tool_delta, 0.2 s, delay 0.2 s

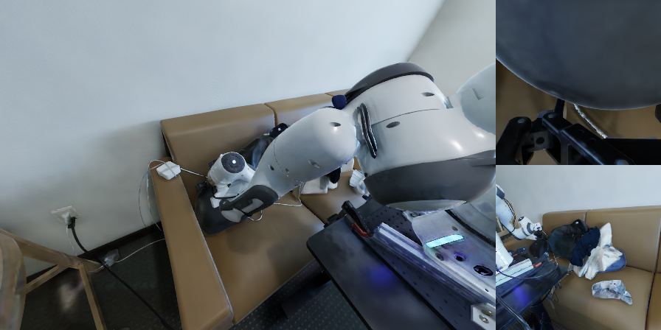R -149 585 492, -36 83 42, -83 -9 -55, 87. Camera 760, 4 67 75, 100 -6 0

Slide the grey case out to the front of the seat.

R540498491502507501501
